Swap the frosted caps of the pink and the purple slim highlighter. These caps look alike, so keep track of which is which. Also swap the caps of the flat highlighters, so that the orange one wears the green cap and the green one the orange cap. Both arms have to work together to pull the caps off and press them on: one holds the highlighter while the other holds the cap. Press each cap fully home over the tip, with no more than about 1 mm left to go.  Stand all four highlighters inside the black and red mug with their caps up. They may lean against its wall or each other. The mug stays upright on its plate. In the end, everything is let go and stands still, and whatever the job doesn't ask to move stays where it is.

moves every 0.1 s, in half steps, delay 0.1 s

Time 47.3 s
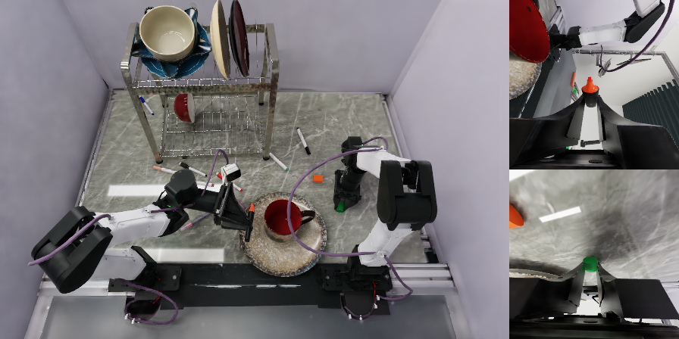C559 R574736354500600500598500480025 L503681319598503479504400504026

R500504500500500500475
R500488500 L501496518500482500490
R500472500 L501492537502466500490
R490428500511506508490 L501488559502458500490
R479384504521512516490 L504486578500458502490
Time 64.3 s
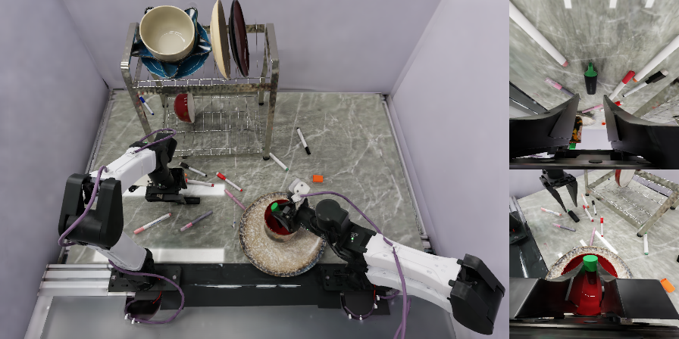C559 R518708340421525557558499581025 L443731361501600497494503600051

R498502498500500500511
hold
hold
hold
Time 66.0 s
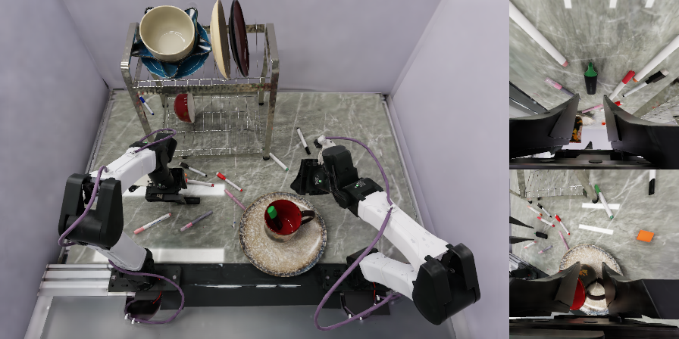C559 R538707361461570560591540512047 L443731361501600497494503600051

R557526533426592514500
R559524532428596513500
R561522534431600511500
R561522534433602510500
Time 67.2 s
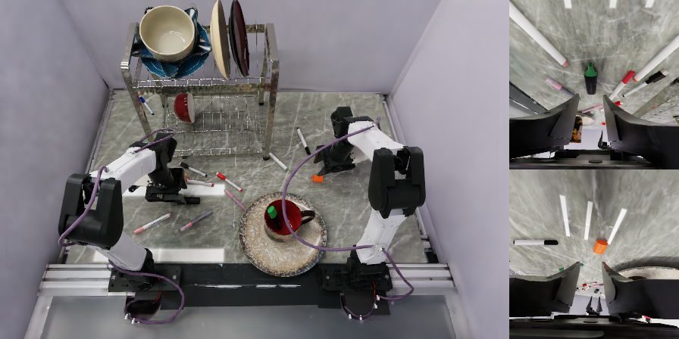C559 R558727385501600506515506401047 L443731361501600497494503600051

R514500482480528498500
R511488486486518497500
R510486488488512498500
R511488486488510498500
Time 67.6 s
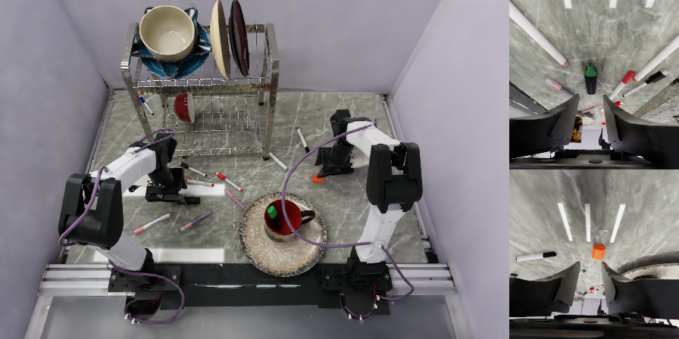C559 R558728385501600503507503400047 L443731361501600497494503600051

R511488484488508498500
R509490483488506498500
R510496481488504498500
R508500481490502498500
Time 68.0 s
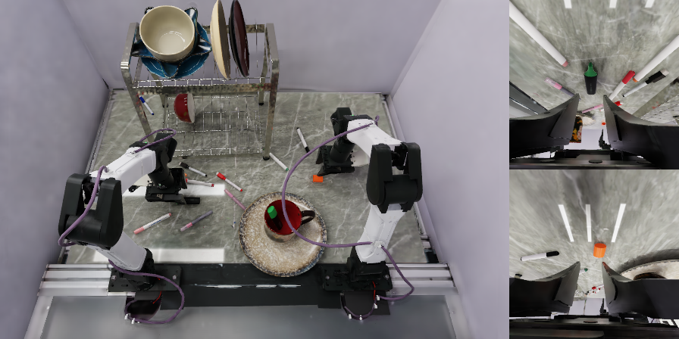C559 R559726385502600501504501400047 L443731361501600497494503600051

R505504485492502499500
R502502490
R499502496
hold
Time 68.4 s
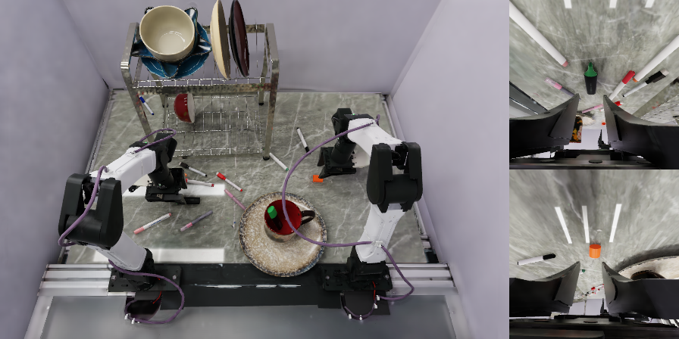C559 R559726383503600497503497400047 L443731361501600497494503600051

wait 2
R493516495502504502500 L502518498
R488526490502506502500 L502534498500502500500
R483534484502508502500 L503546496
R484528487502508502500 L503538496
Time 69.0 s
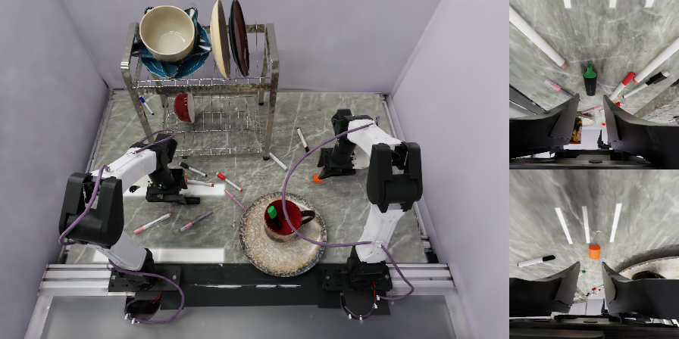C559 R560729382503600496500497400047 L443734360501600496494504600051

R487526495 L504528501
R485522501 L503518505
R488526500 L504518503
R487528495 L502520498
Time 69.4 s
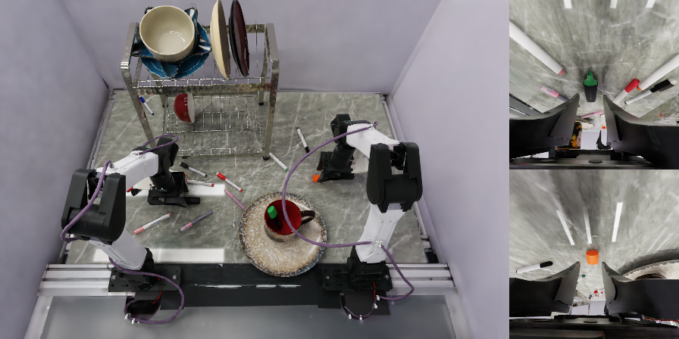C559 R559731382503600498496498400047 L443737361501600497494503600051

R487530493 L503520496
R487530493 L503518496
R487528493 L503518496
R487526493 L503518496
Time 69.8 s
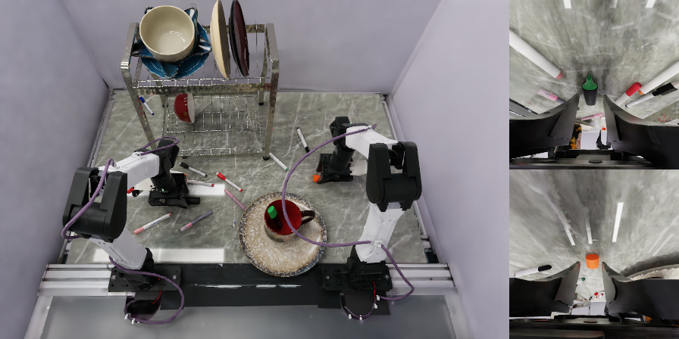C559 R559734381503600497496497400047 L443739361501600497494503600051

R487520493 L503514496
R487516491 L501510494
R487512491 L503506496
R488512490 L501506494
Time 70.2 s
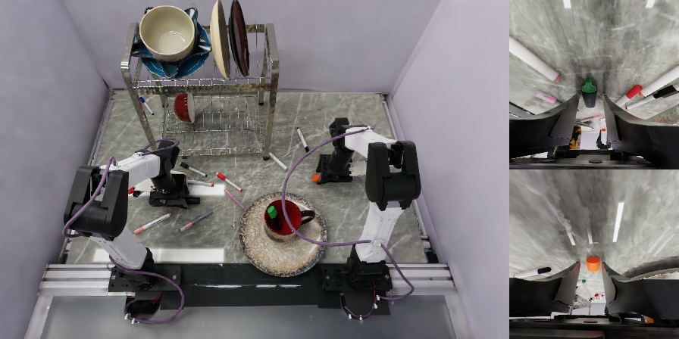C559 R559735382503600498496498400047 L443740361501600497493503600051

R488512490 L501506494
R488512490 L501506494
R489508492 L501504494
R493504497 L503504496
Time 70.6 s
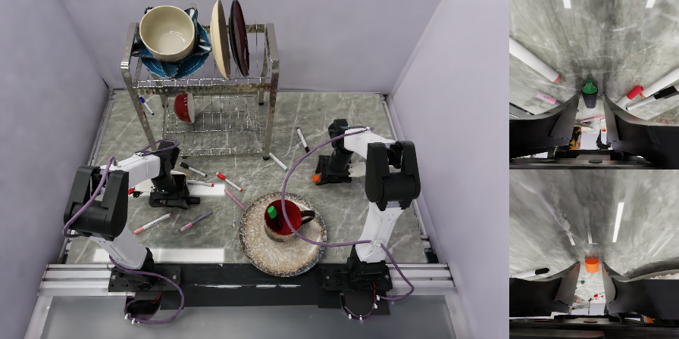C559 R559736381503600498496498400047 L443741361501600497493503600051

R493504493
R493504493 L502500500502502500460
R493502493 L502500500502502500460
R493502493498498502460 L500500498500500500460
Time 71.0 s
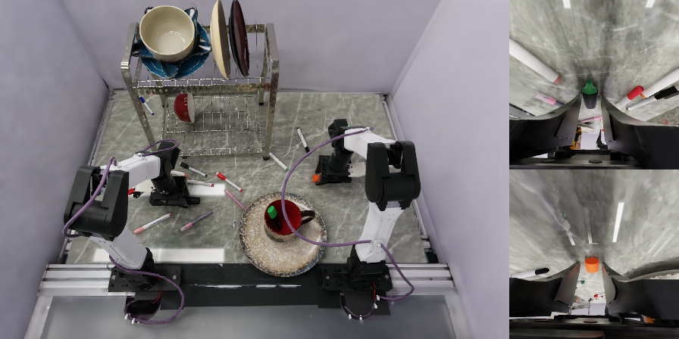C559 R559736381503600498496498400047 L444741361501600498494502600026

R493502493498498502460 L499500494498500500475
R494502491496498501463 L499500496498500500475
R497502493498498502475 L499500496498500500475
R497502493498498500475 L499500496
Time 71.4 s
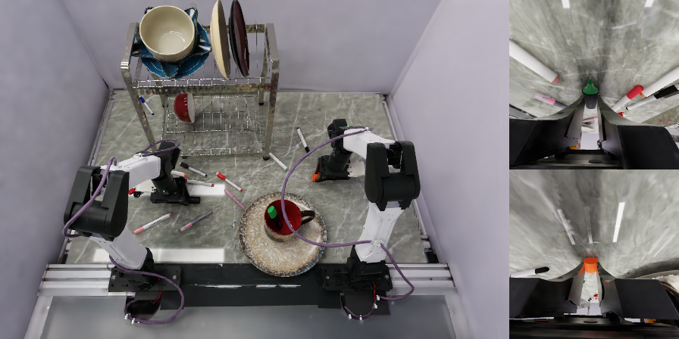C559 R558736382502600499497499400025 L444741361501600498494502600026

R497502493498498502475 L499500496
R499484494 L499484496
R501468494 L499466496
R488424490510494512490 L510422488512508490490
R474378489526488523490 L525378486527514477490
R444348483551478542490 L552352483553528457490
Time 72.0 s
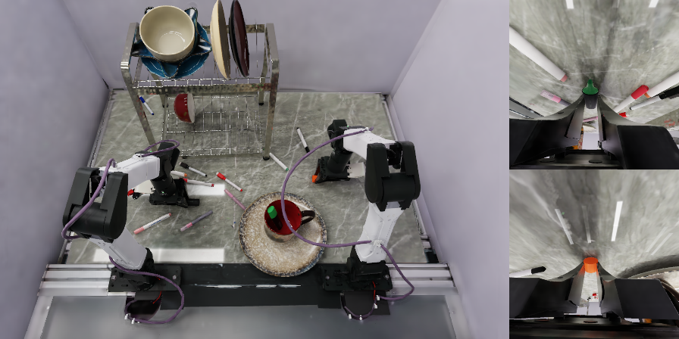C559 R557732380499600500498500400025 L444735359503600499496501600026

R422342471569468556490 L573352469564538443490
R405368464575456565490 L587384449565550437490
R395388474580448570490 L595404451566556433490
R392398488584440573490 L601410462570564432490
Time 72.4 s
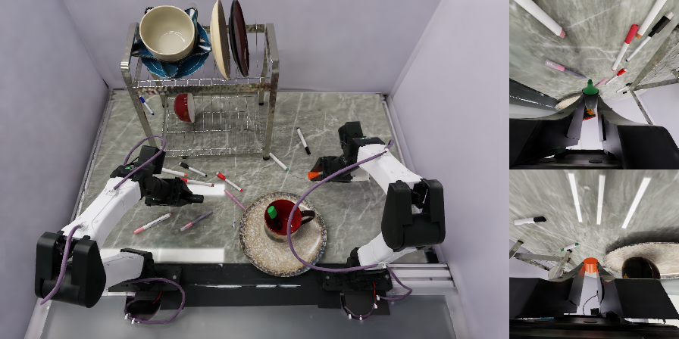C559 R547714370471592525508529405025 L455716351532592525510471595026

R392394492588436574490 L603404473577568429490
R393382494594430573490 L602394477583572428490
R394372490598426572490 L603386475587574429490
R395366484601424568490 L601378470589578429490
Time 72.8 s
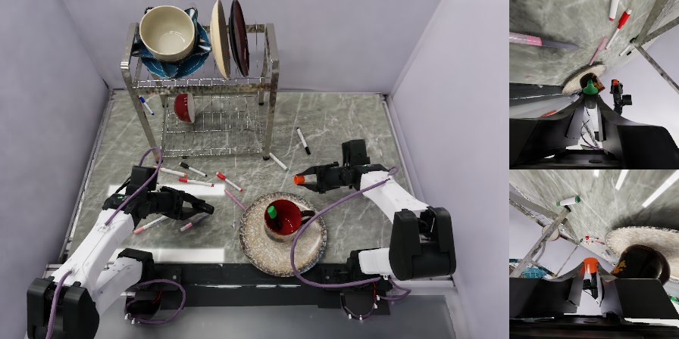C559 R534707364436567537516560421025 L468708343565568534521441578026

R397362476603422566490 L600372466593580430490
R392360467606420565490 L603366463595580430490
R389362461604418563490 L604364457599580431490
R382372455599422557490 L617366461594574434490
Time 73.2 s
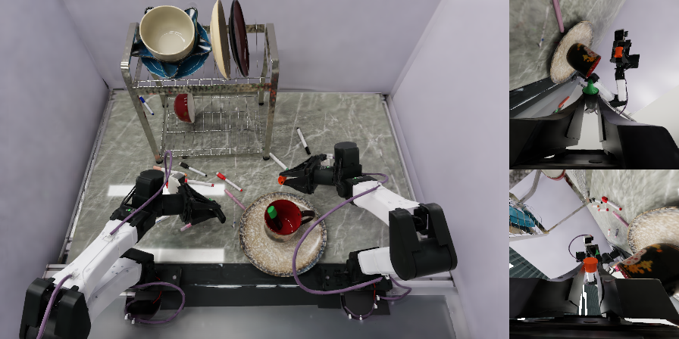C559 R518696359409531528516588455025 L484696336591536521523414546026

R377376452596428553490 L628368467592568436490
R397394464578450541490 L614386481575548447490
R419402485563472532490 L599400494562532455490
R458416504548490525490 L561402510550514463490
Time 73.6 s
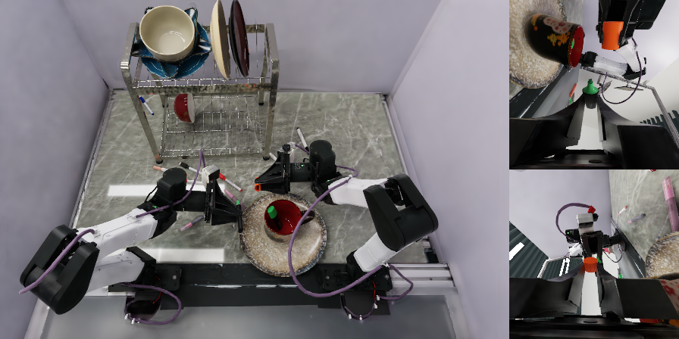C559 R501690351401510503510598483025 L500690328598517497517404521026

R483432515535498519490 L529410520539500469490
R494446523526502515490 L510424520529496475490
R496452524522504512490 L507438518522496480490
R496452524522504512490 L507442516520496481490
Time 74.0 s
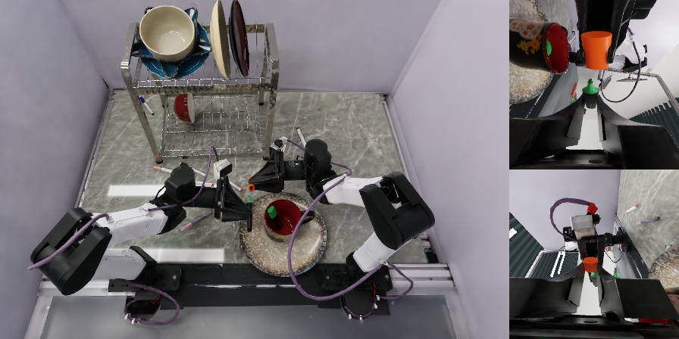C559 R500687350400507501507599489025 L503686329599511497511401512026

R496454522522504512490 L507446516519496483490
R498458520520504510490 L506452513517498485490
R500472512513502507490 L502464509512498488490
R503488507506502503490 L501480504507498493490
